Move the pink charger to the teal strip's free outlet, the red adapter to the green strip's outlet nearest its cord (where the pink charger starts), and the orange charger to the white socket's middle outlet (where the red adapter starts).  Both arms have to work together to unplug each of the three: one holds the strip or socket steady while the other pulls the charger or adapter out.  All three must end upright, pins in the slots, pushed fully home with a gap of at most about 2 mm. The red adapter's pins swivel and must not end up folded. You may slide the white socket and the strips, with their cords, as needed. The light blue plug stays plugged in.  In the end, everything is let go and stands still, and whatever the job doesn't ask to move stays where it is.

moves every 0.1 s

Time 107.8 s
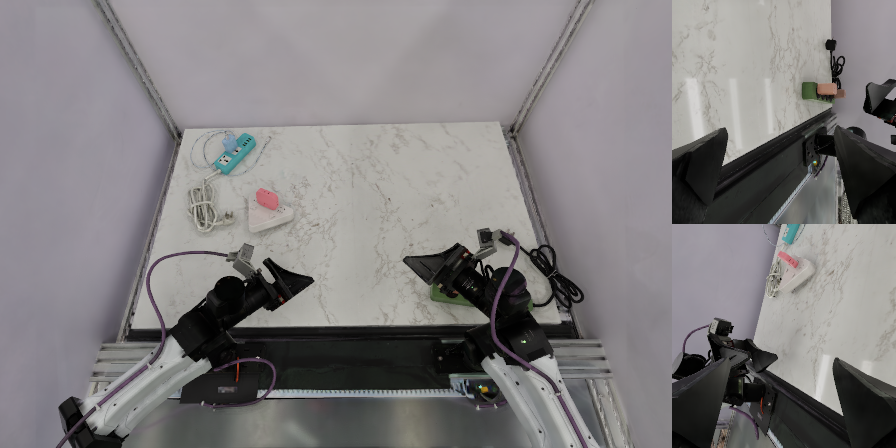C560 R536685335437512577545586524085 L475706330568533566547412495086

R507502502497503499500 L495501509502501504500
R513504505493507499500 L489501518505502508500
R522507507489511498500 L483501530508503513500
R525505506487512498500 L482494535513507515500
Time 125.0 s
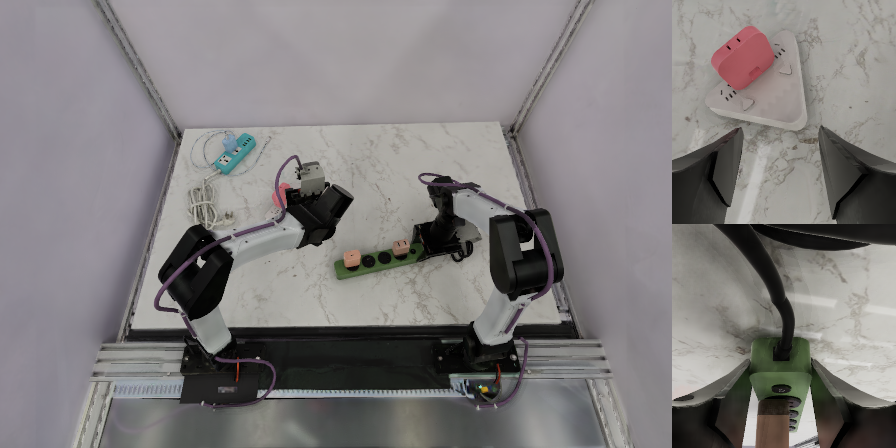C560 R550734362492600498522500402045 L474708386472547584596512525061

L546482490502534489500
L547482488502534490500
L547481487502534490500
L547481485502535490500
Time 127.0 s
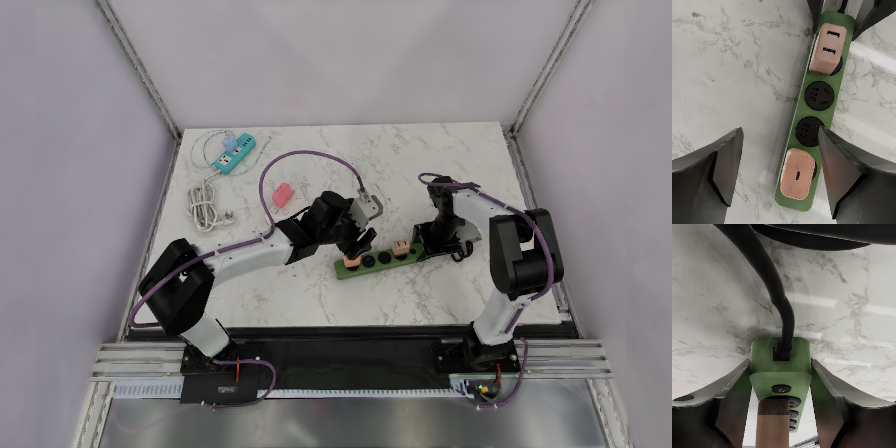C560 R550734362492600498522500402045 L513708361572558538546501411061

L544491484500525491500
L539492488501520491500
L536488489502516490500
L533482491502514489500
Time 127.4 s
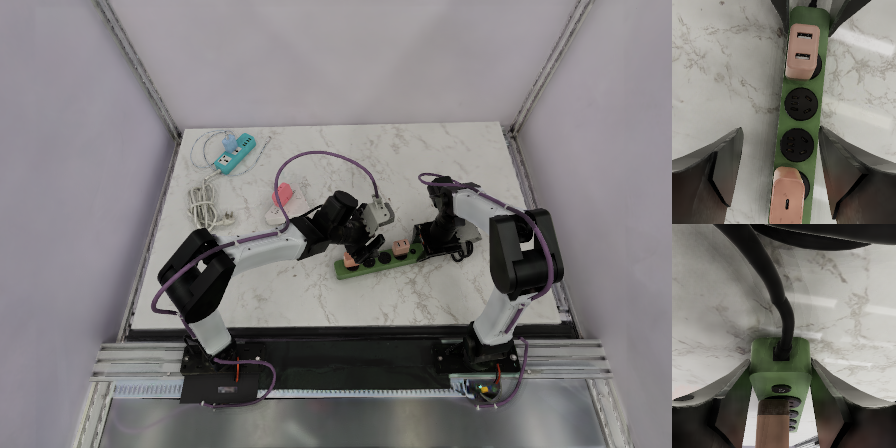C560 R550734362492600498522500402045 L520714359576561524532499405061

L531478494503511488500
L530476497503509487500
L530477498504508487500
L530479498503508488500
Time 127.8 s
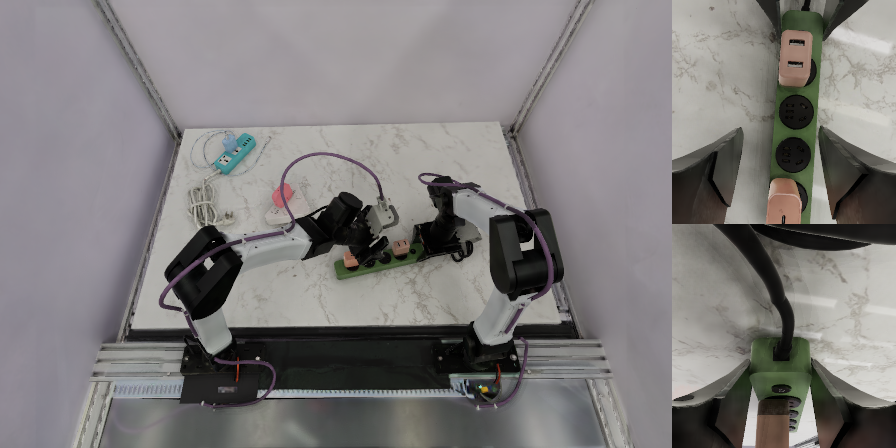C560 R550734362492600498522500402045 L522716358576560523530498404061

L530479498503508488500
L529478499503507488500
L526476498503507488500
L524474498503507488500
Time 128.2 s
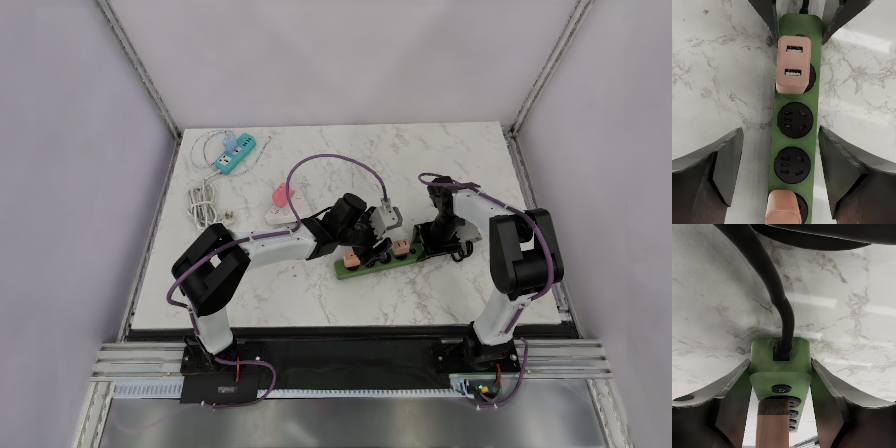C560 R550734362492600498522500402045 L524718359577560522529498404061

L523472498503507488500
L522472498503507488500
L522473498503507488500
L521474497503507488500
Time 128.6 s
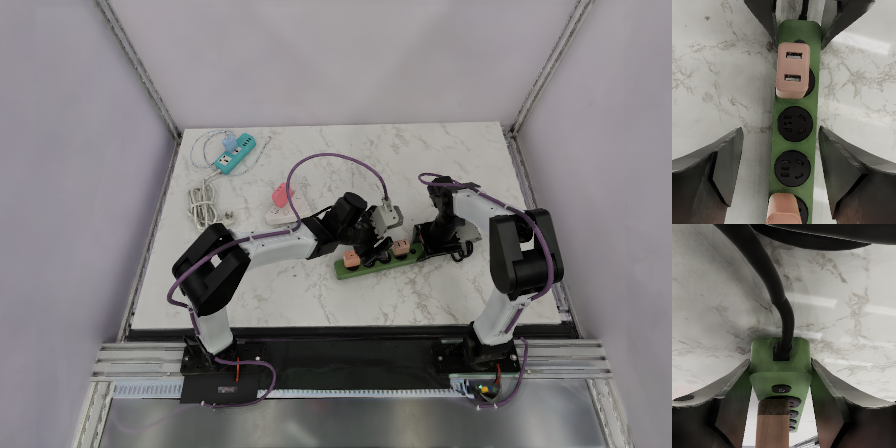C560 R550734362492600498522500402045 L526716359578559522528498404061

L519476497503506489500
L515482496502505491500
L509488497501503495500
L504493498500502497500
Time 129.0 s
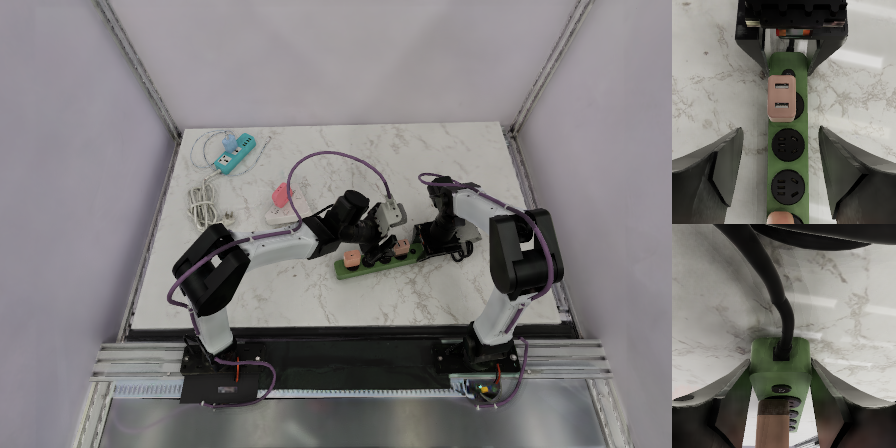C560 R550734362492600498522500402045 L530711358583552519523499403061

L501496500
hold
L497501501
L497501501
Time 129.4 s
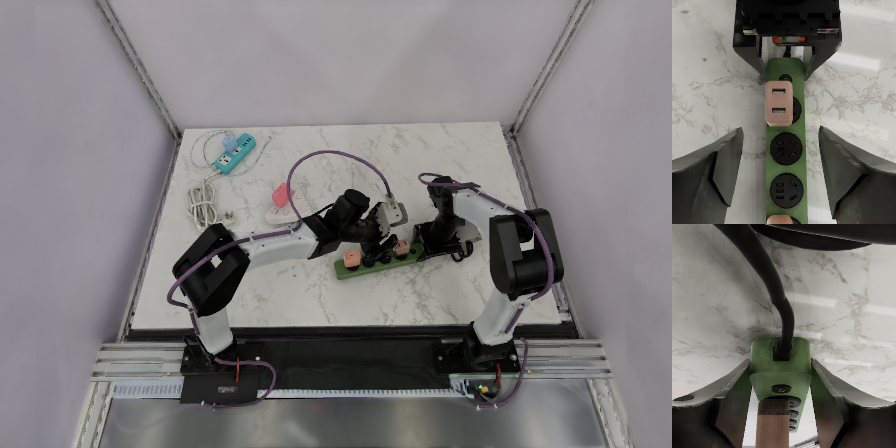C560 R550734362492600498522500402045 L531711358584551518522498402061

L497501501
L497501501
L497501501
L498501501
L498501500
L498501500
L498501500
R501501499500500499490 L503505501500499501489
L509508502500500501489
L515515504500500501492
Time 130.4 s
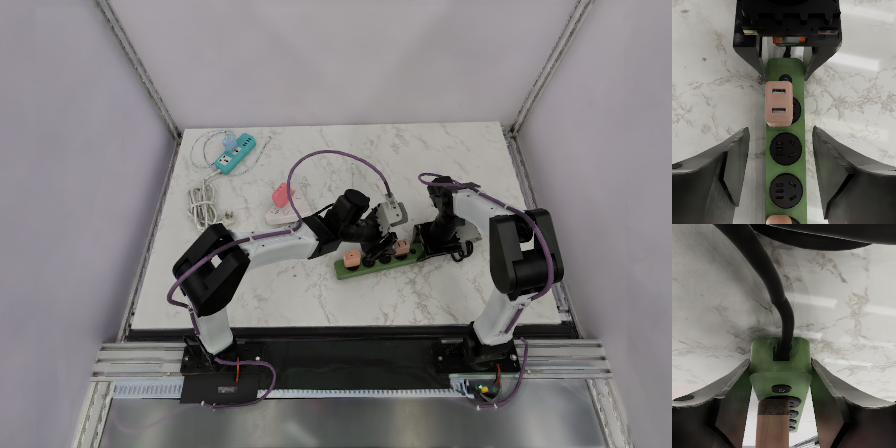C560 R550734362492600498522500402045 L531711358584551518522498402050

L519520507
L518522505
L516520504
L514514504
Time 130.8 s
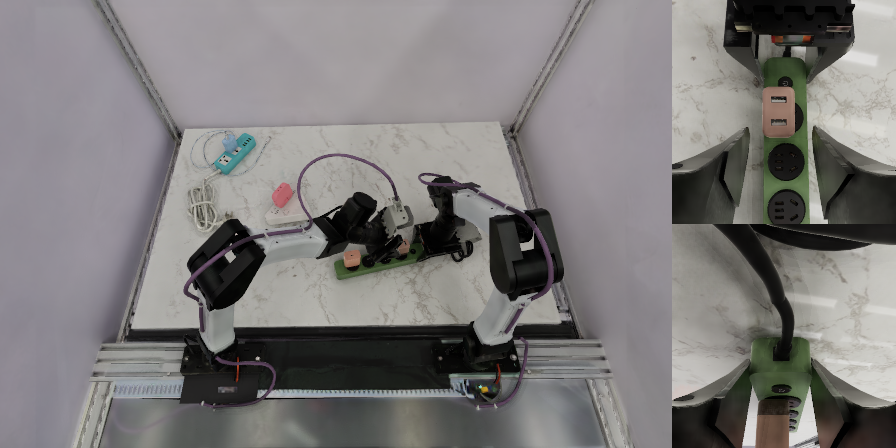C560 R550734362492600498522500402045 L535717359583553517522497402050

L514510506503500498500
L513510505503500498500
L511509504
L511508504
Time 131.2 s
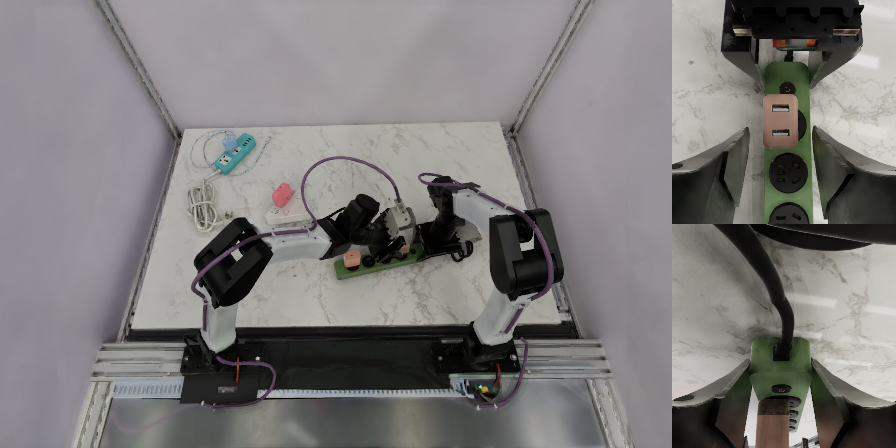C560 R550734362492600498522500402045 L536719360584552517521497402050

L511509503
L511510504
L510510503
L508508503
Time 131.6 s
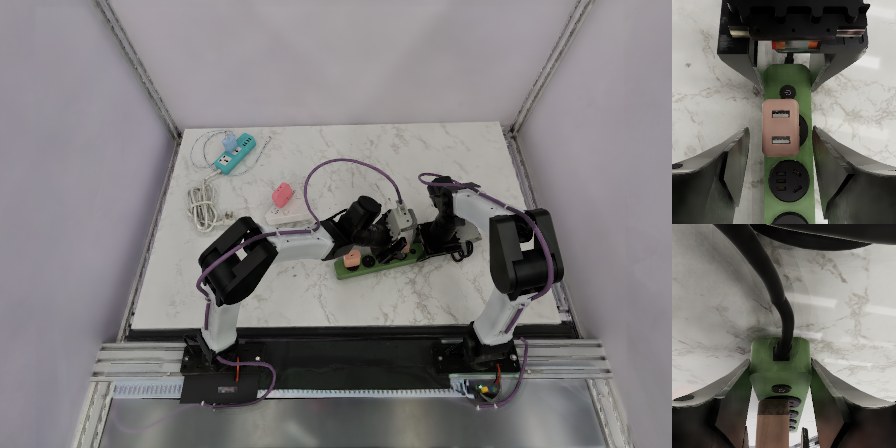C560 R550734362492600498522500402045 L538721360584552517521498402050

L507504503
L507503503
L507503503
L506504502
